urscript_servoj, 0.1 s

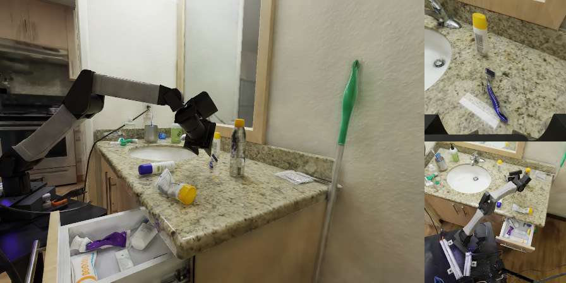R joints -11 139 131 -48 -51 -50, 573 3 67, 49 70 -52, 82 -57 2, 46. Camera 438 -722 226, 22 96 -15, 98 -22 4
servoj([-0.1895, 2.4239, 2.2802, -0.8343, -0.8913, -0.8787])
rq_move(96)

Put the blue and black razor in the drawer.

servoj([-0.1959, 2.4309, 2.3020, -0.8629, -0.9261, -0.8872])
